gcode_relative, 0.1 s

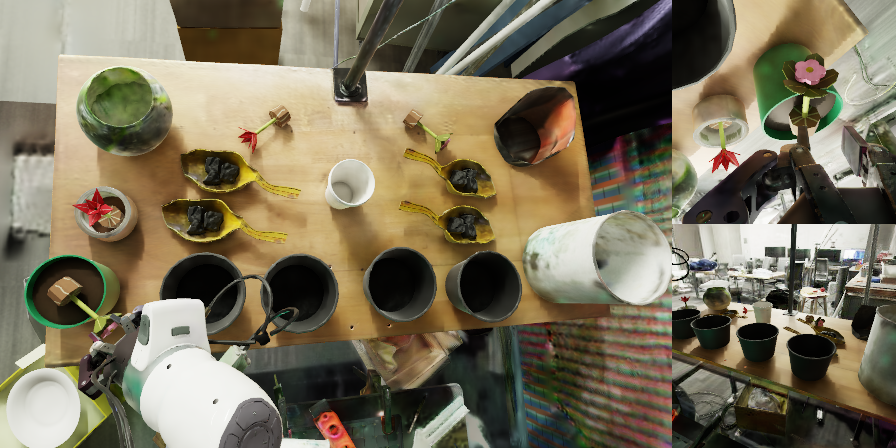R 393 404 192, 22 58 -78, -72 64 27, 27. Camera 444 211 842, 16 -21 -97, -2 -98 21

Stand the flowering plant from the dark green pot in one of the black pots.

G91 G1 X0.5 Y0.3 Z0.1
